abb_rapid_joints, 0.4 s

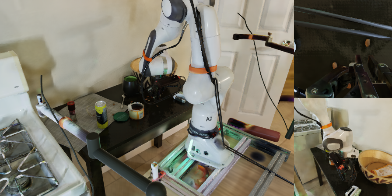R joints -6 14 -14 -149 16 166 -21, 414 -173 40, 5 -1 -100, 24 97 0, 18. Camera -426 849 859, 57 -63 -52, -74 -67 0
MoveAbsJ [-6.4,14.0,-13.7,-148.9,15.6,165.7,-21.2], vmax, fine, tool0;
g_MoveTo 17.9;

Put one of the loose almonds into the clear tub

MoveAbsJ [-3.7,12.9,-15.7,-150.7,13.1,163.3,-17.8], vmax, fine, tool0;
g_MoveTo 17.4;
